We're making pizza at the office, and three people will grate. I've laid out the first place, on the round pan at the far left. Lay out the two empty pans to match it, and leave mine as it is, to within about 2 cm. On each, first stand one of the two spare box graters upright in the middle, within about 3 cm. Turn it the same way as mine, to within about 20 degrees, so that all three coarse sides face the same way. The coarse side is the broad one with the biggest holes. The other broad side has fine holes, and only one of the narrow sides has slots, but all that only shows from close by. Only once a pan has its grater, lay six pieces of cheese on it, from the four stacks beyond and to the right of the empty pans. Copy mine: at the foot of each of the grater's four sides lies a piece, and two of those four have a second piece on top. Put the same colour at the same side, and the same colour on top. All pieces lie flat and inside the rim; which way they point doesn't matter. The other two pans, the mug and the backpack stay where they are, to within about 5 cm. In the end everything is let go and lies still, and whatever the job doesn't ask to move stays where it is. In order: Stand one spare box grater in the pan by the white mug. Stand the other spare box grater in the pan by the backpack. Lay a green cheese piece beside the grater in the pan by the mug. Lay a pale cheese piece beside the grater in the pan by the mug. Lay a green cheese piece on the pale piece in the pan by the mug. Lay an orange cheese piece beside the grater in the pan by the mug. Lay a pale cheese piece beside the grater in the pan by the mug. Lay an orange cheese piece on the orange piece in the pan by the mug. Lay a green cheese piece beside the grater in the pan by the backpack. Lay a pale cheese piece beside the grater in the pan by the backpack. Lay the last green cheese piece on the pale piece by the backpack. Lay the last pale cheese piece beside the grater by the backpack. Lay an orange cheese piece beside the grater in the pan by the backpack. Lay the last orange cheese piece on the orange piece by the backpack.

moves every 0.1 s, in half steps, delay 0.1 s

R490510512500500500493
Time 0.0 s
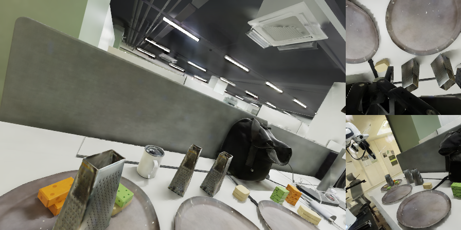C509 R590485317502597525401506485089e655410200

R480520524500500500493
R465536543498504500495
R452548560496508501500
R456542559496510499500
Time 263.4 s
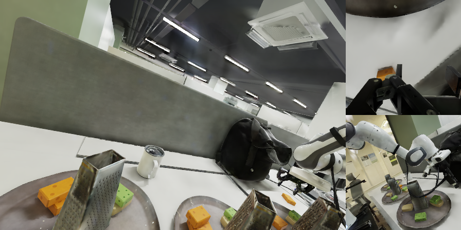C509 R690569418517594529416498555066e652447305

R570520548499468494500
R575524551499464494500
R559520542499472494500
R560524540497474494500
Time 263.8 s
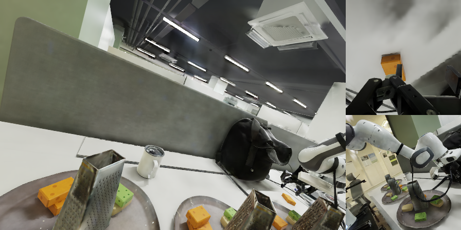C509 R700571424513593533410498543066e662453306

R554524537497476494500
R547522536495476497500
R545522532495478497500
R537518526495482497500
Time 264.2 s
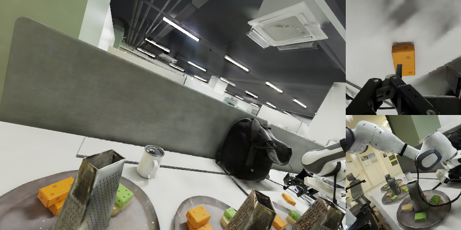C509 R707573427511593535406498534066e669459307

R531518523495486495500
R522518518495490495500
R515516517495492495500
R513516516495492495500
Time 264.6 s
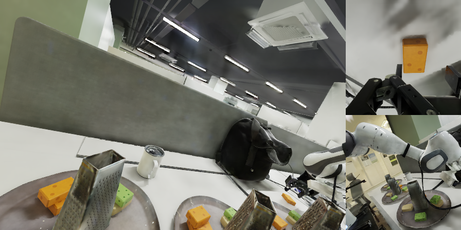C509 R713576430509593536404498528066e674465308

R515516514495492495500
R516514511495492495500
R516512509493494497500
R511510506493494497500
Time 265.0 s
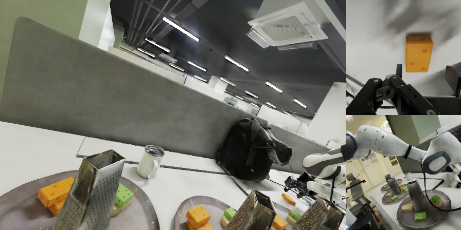C509 R715578432509592537404498527066e675468308

R507506505493496497500
R503504504493496495500
R498504500493496495500
R498504500493496495500
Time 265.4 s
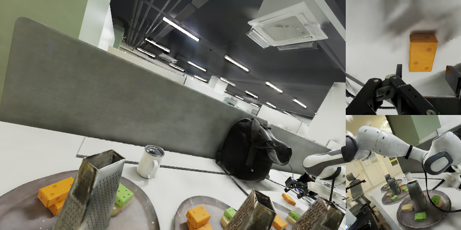C509 R716578433508593537404498527066e676470308

R498504498493496495500
R498502500495496497500
hold
hold
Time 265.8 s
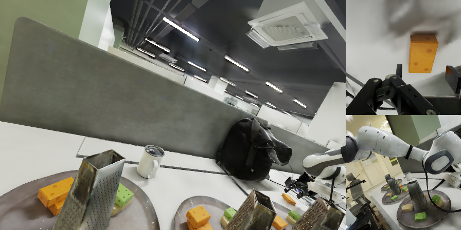C509 R716578432509593535403500524066e676470309

hold
hold
hold
hold
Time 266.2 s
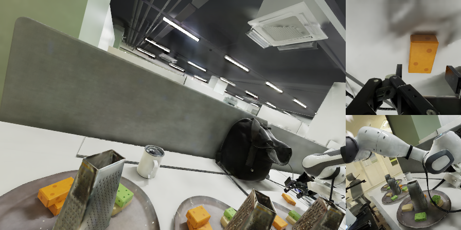C509 R716579433509593535403500524066e676471309

hold
R500514500
R500524498
R500532500
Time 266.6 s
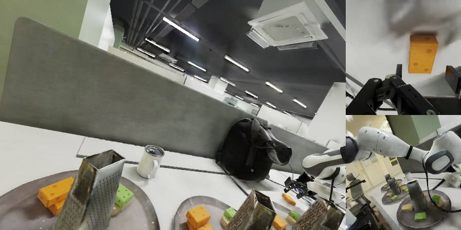C509 R716579432509593535403500524066e676471309

R500526502
R501522504
R501518506
R501518506
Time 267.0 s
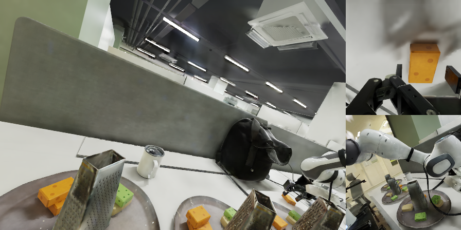C509 R715583432508594534403500524066e676474309

R503518506
R503520507
R503518507
R503512507
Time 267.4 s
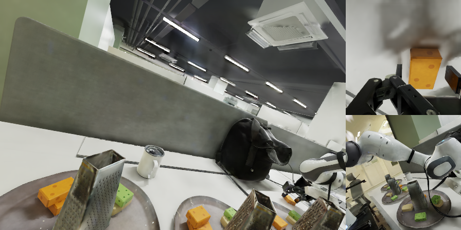C509 R715586431508594533403500524066e676476309

R503506507
R503500507
R503498507
R501498508
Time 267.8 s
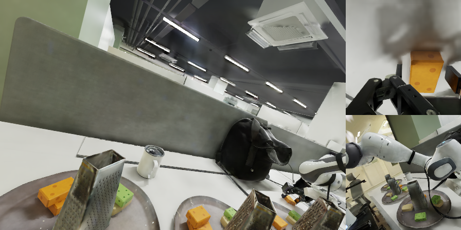C509 R715587432508594533403500524066e676477309

R501498506
R501500504
hold
hold
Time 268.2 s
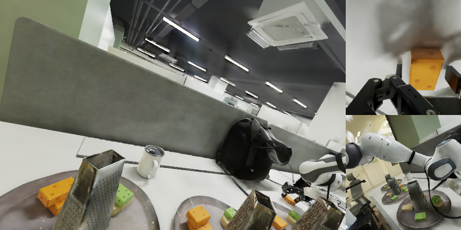C509 R716587432509593534403500524066e676478309

hold
hold
hold
hold
R500500498498500498460
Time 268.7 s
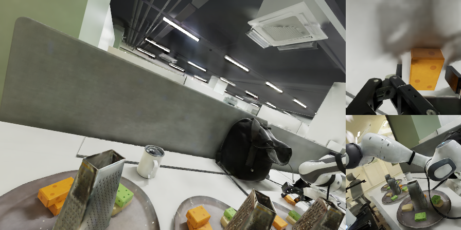C509 R716587433509593535403500524066e676478309

R500500498498500498460
R500500498498500498460
R502500498498500500460
R504500497498500500460
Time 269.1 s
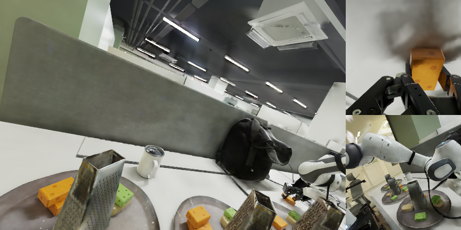C509 R715587433509593535403500524042e676478310

R504500497498500500460
R504488497498500500460
R504474497498500500460
R502446498
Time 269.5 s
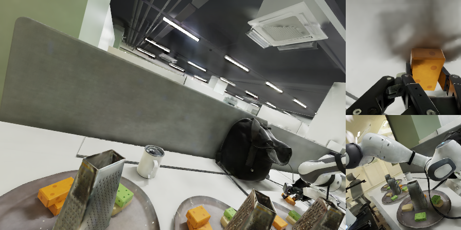C509 R715587433509593535403500524041e676478310

R500416498
R497424494
R495444487
R492470479
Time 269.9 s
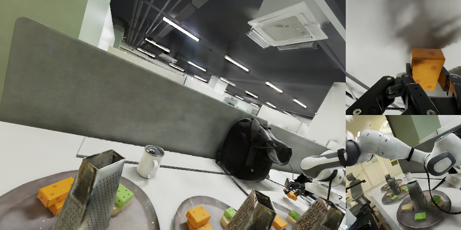C509 R717579435510593537403501524041e676474309

R492490477
R492496479
R495494483
R495490487
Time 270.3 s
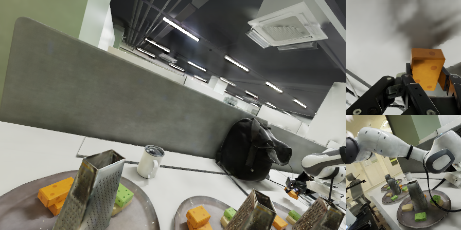C509 R716578434510593536403501524041e675472309

R496488491
R497492494
R499496496
hold
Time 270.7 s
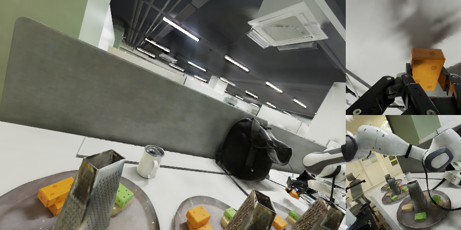C509 R716576432509594534403501524041e675469308

R500504502
R501504504
R503502504
R503502506
R501502506
R501502506
R501502506
R501502506
R501502506
R501502506
R501502506
R501502506
R501504504
